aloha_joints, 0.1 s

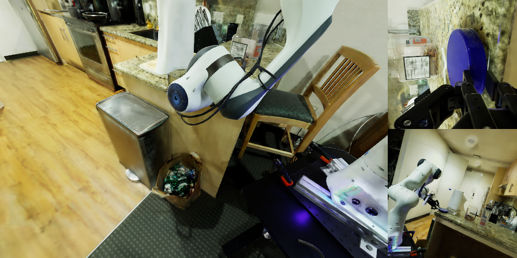R joints 20 30 35 -115 -74 79 58, 485 219 14, 49 -82 -30, -16 25 -96, 23. Camera 22 617 310, 65 -36 -67, -43 -90 7
[0.342, 0.528, 0.608, -2.007, -1.284, 1.379, 1.007, 0.26]

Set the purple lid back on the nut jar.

[0.291, 0.408, 0.631, -2.006, -1.242, 1.387, 0.899, 0.00]
